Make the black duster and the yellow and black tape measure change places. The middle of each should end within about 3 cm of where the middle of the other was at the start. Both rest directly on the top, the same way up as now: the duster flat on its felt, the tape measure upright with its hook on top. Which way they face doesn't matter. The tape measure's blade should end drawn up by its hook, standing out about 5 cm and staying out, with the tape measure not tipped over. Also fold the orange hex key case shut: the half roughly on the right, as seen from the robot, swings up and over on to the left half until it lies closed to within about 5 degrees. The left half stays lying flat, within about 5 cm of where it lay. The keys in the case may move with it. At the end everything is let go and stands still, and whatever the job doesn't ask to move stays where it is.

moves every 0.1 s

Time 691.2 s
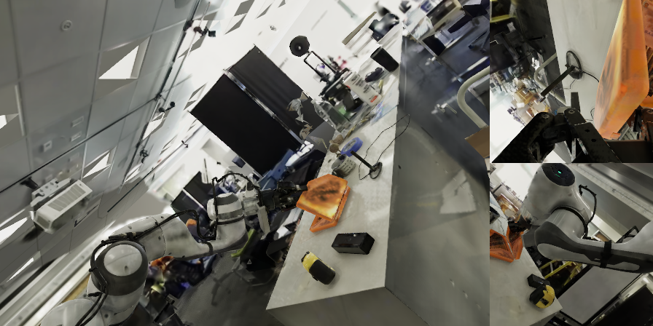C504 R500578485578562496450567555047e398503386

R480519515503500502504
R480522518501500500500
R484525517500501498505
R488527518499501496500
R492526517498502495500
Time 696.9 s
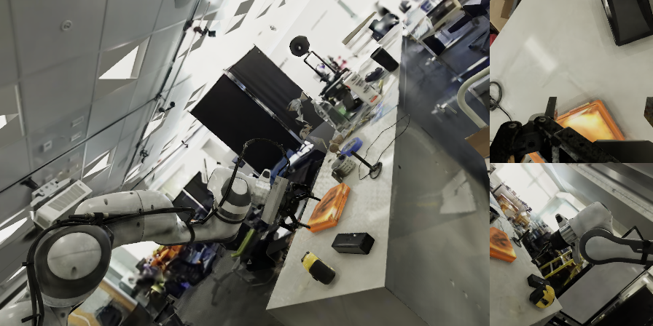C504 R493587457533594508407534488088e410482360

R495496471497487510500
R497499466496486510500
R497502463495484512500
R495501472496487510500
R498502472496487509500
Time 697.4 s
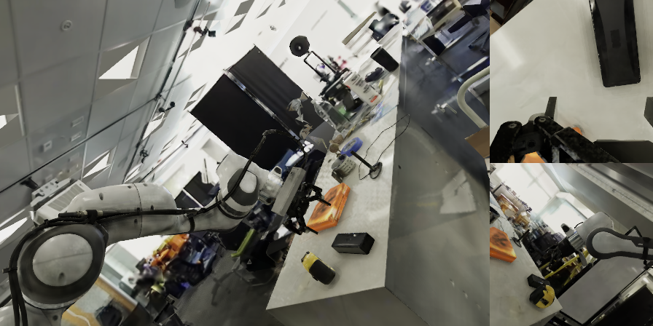C504 R495590444518598506406519471088e414481354

R498503474496488509500
R496504476496488509500
R497502482497491507500
R499502486498492506500
R499502489498493505500
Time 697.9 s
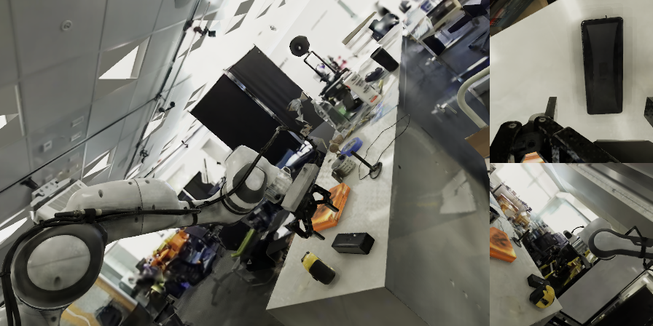C504 R495593435508600502409508459088e416481352

R499502491499493505500
R501502493499494504500
R502501495499495504500
R502501496499496504500
R503501497500496504500
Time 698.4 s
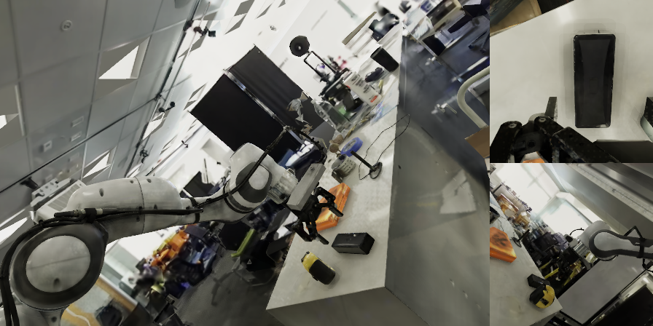C504 R494594431503600500412502453088e417481351

R504500498500496504500
R504499501500497502500
R504497503
R503497506
R503496506
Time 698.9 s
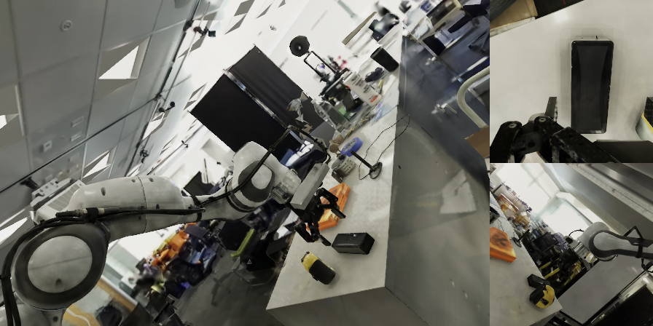C504 R494595429500600499413500451088e418481350

R503496506
R504496505
R504497504
R503498502
R502500500
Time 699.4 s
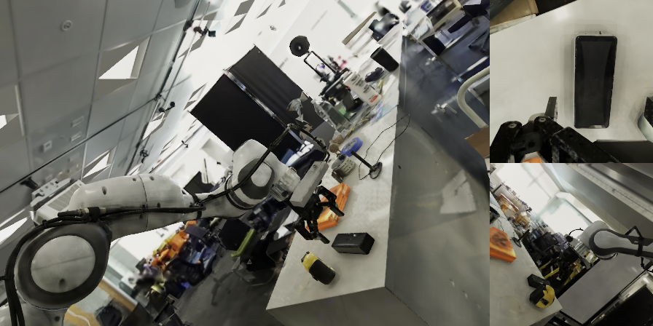C504 R495594431500600500413500451088e419482350

R501500500
hold
hold
hold
hold
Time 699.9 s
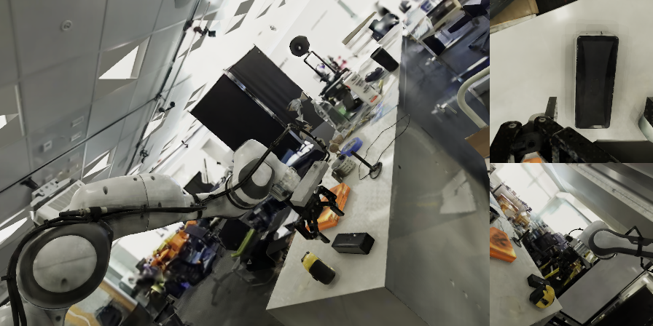C504 R495594431500600500413500450088e420482350

hold
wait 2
R500512499
R500522499
R500525499
R501527500
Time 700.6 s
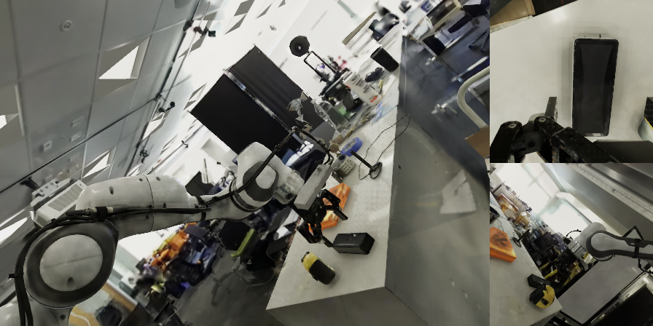C504 R495599430499600498414498449088e421483351

R503525501
R503521501502502498500
R504518501502502498500
R503513501502502498500
R503511501502502498500
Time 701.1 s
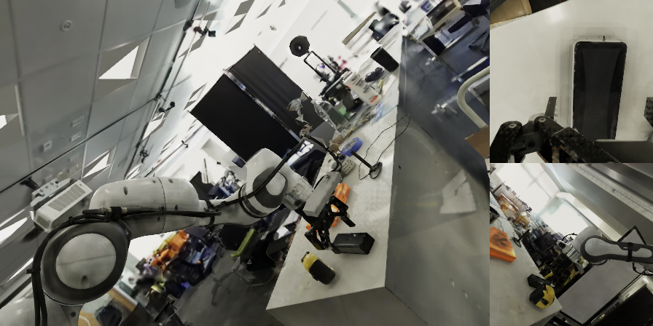C504 R494605430498600498414497449088e423486352

R503511501502502498500
R504512501503502497500
R504512501503502497500
R503511501502502497500
R502509500502502498500
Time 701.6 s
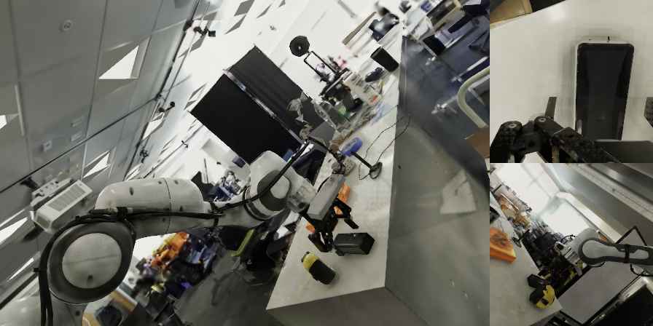C504 R495608430498600498414497450088e424487353

R502507500502501498460
R502505500502501497460
R502504500502501497460
R502503500502501497460
R502503500502502498460
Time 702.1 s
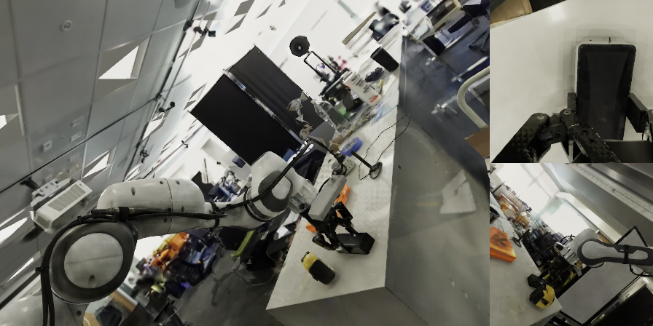C504 R495609430498600498414498450051e425487353

R502503500502502498460
R501503499502501498460
R500503499501501498460
R498503498500501499460
R498504498
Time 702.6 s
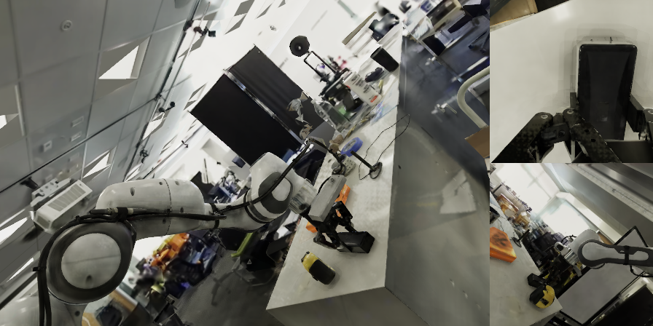C504 R496608431500600500413500451049e424487353

R498504498
R498504498
R498504498
R498504498
R498504498
R498504498
R498504498
R498504498
R498504498
R498504497
R498504498
R498504498
R498504498
R498504498
R498504498
R498504497
R498488498
R498472497
R498449497499504501490
R497428497499508501490
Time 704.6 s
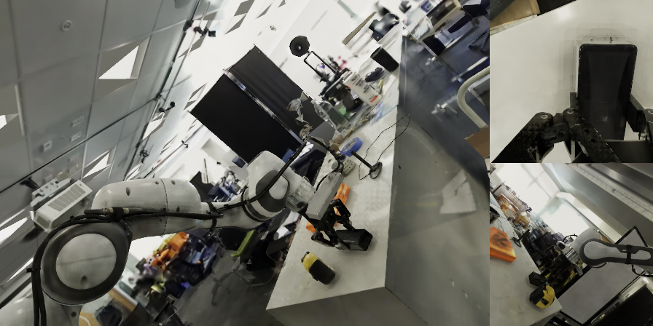C504 R497604430501600501412502452049e423485352

R488418503499512501490
R479416511500514502490
R466439521500513503490
R457462528500512504490
R453481533499511504490
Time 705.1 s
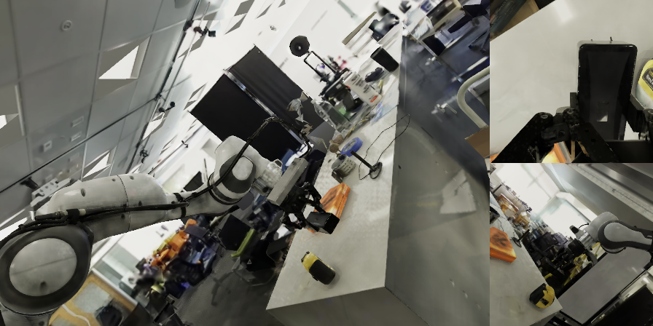C504 R490583435504600501406504467049e414478349

R463491524499508505490
R463493523499508504490
R464492522499508504490
R459491526499510504490
R466490521499507503490
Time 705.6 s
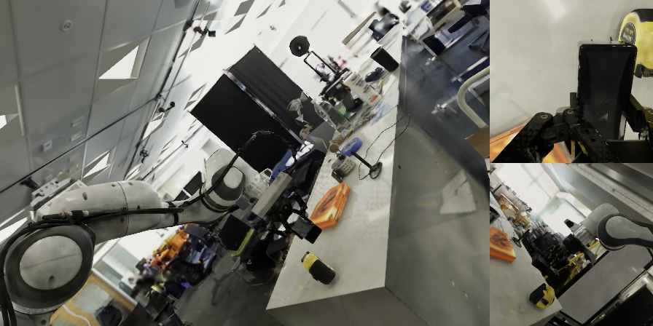C504 R478584445503600501403503477049e411478352

R464490523499507503490
R464490523499508503490
R460490526499509503490
R468491520499507503490
R471503518499508503490
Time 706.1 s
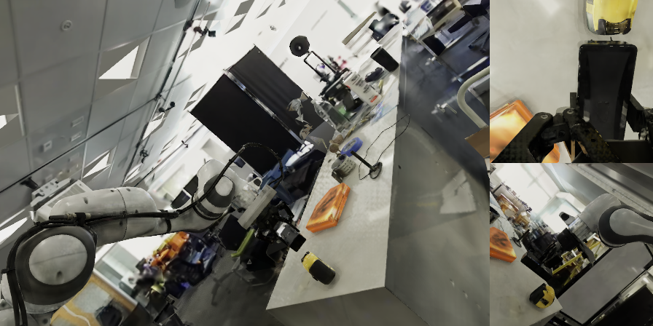C504 R466583453502600501401502487049e409478354

R475515516498509503490
R478522516498509502490
R485532514499508502490
R492536511500507501490
R498535507500506500490
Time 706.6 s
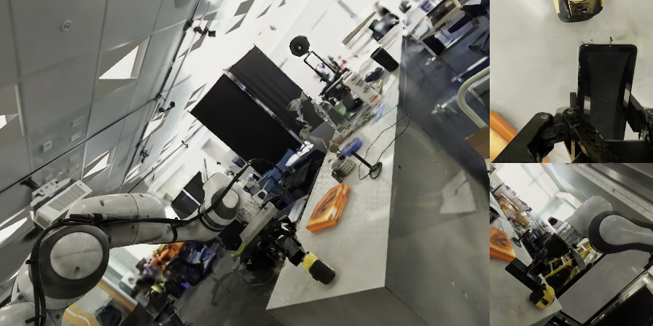C504 R459595456500600500400500498049e410481358

R501525505500504500490
R502519505
R501513506
R501511506
R501509506
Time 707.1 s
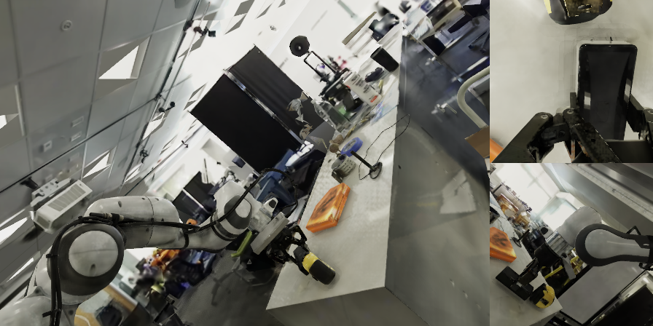C504 R460604456499600500400499500049e413484361

R501506505
R501504505
R501503505
R501502505
R501502506
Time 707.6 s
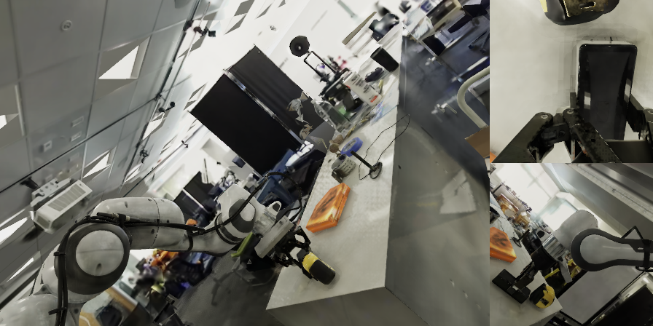C504 R459608456499600500400499500049e414485362

R501502506
R502501505
R502501505
R501501505500500499523
R501501505500500499523
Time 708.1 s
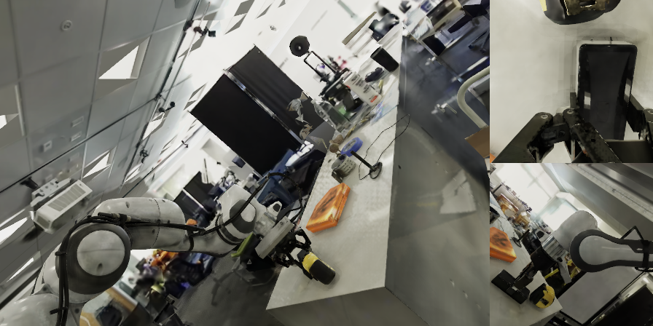C504 R460608456499600500400499501052e414486362

R501501505500500499523
R501500505499500500516
R501498505499500500507
R502496505
R502496505
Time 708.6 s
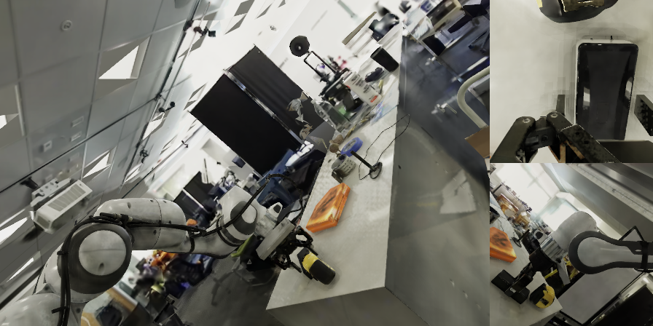C504 R459609457500600501400500501072e414486363

R502497504
R501499501
hold
R500500498
hold
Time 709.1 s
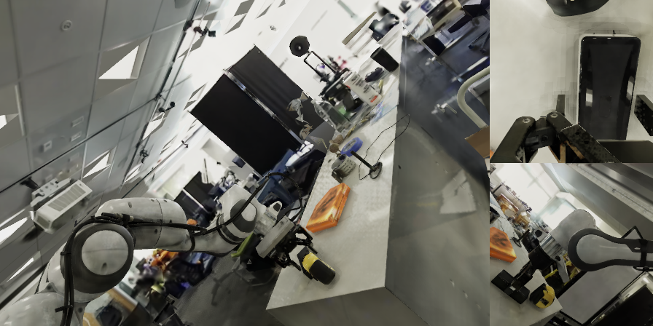C504 R460609458500600500400500501072e414487363

hold
hold
hold
hold
R499482499500500500515
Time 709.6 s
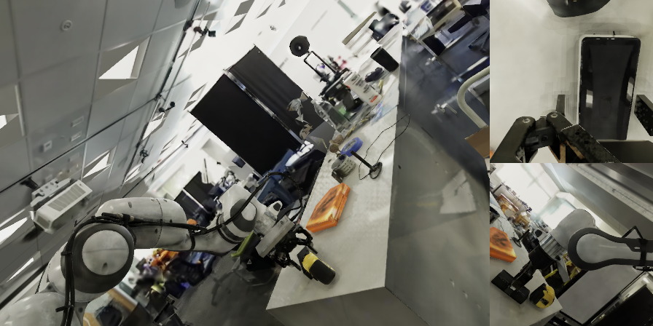C504 R460609458500600500400500501073e414486363

R499463499500500500515
R500442496500498500513
R498426493501496500500
R499436478501494500500
R500453463502493502500
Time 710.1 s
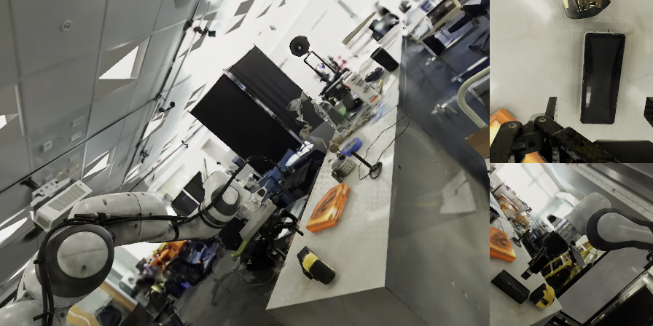C504 R462590457502600499400502498087e410481358

R501472452502493503500
R500488445501493503500
R498495445501493503500
R495497451502494502500
R494497459503495502500
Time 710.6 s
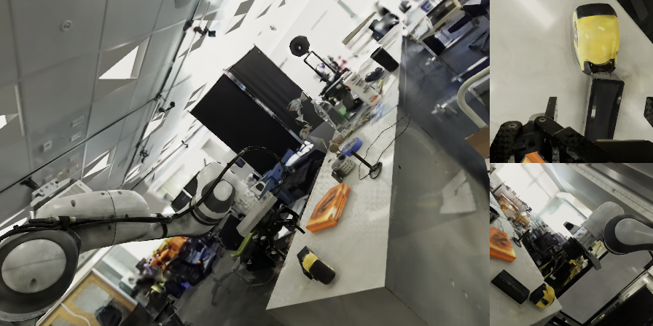C504 R466585441501600496400500492087e406474349

R493497472504496501500
R493498478504496501500
R494499482505496500500
R495500483505497500500
R496500484505497500500
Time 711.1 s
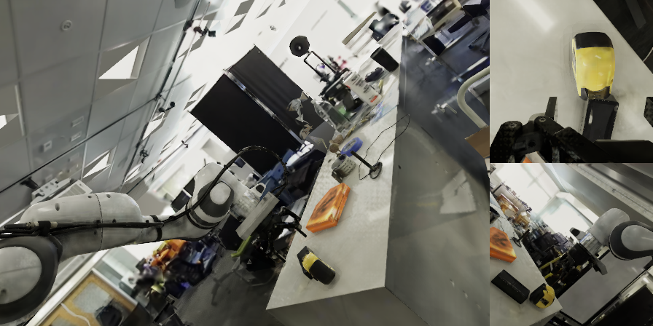C504 R466585433500600496401500489087e403472345

R496499485505498501500
R496499487505498501500
R497499487505498500500
R497499487504497500500
R497499490504498500500
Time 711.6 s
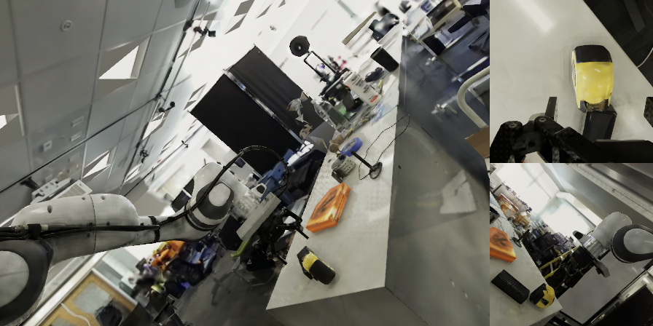C504 R466584429500600496401500487087e402470343

R496499493504498500500
R496499495505499500500
R496500496505499500500
R496500497505499500500
R496500497504499500500
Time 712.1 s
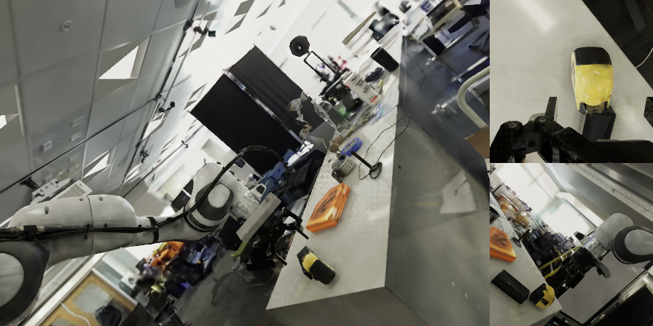C504 R466584429500600497401500487087e401470342

R496500496503499500500
R497499497
R498499499
hold
hold
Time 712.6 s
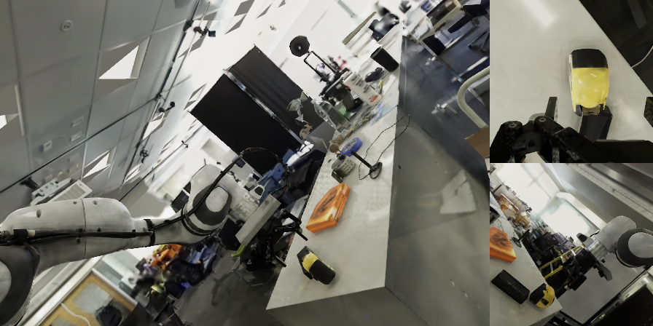C504 R465584428500600500401500486087e399469341

R500501502
R501501502
R501501501
R501501501
R501501501
R501501501
R501501501
R504512500
R506520498500501501500
R507523498
R506525498
R504523499
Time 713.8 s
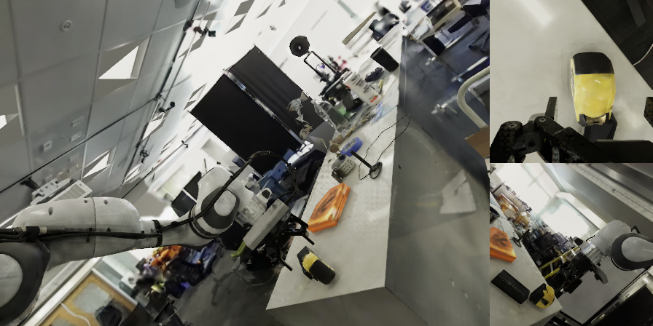C504 R466590427499600500401499487087e402470342

R503520499
R503516499
R503511498
R504509498
R504509498
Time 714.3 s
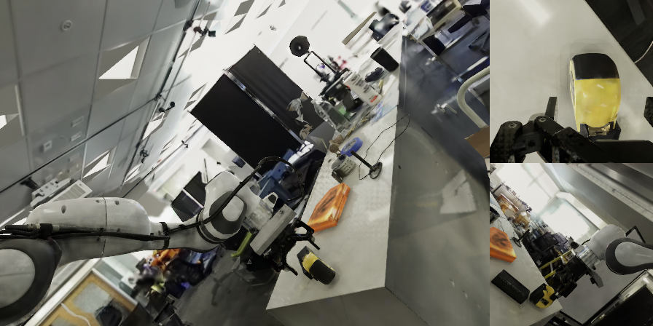C504 R466594428498600501401498487087e404471344

R504511497
R504511497
R504510497499500497500
R505508497499500497500
R504506497499500497460
